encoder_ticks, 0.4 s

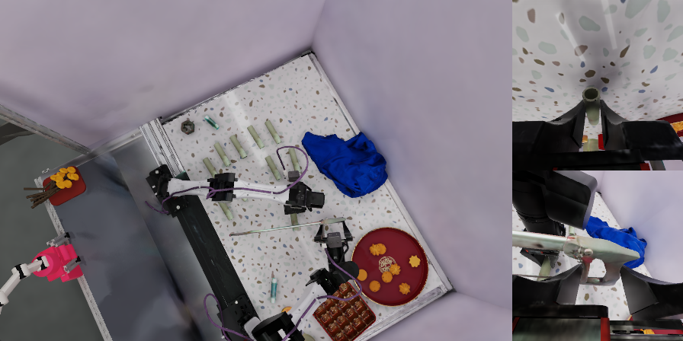R joints 3 104 60 28 -57 -31, 460 -146 175, 48 87 -15, 86 -42 30, 70. L joints -38 148 140 -81 -1 -104, 379 -38 40, 2 -1 -100, 91 -42 2, 25. Camera 219 -13 1434, 9 13 -99, 84 -54 0
2085,3228,2729,2372,1400,1699,70,1611,3733,3642,1131,2042,870,25

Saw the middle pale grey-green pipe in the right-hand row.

2085,3228,2729,2372,1400,1701,30,1616,3661,3534,1227,2026,881,0
